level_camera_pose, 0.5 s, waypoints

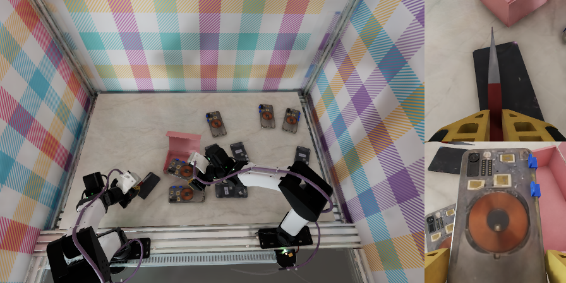R -51 881 377, -71 67 20, 34 7 94, 72. L -291 917 332, 45 69 56, 72 8 -68, 9. Camera 965, 2 86 52, 100 -2 0
R487720344429567520534507594072 L427729333545569556572508432009

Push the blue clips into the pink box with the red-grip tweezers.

R487722345428566521534507594055 L428710336542583538548515414000
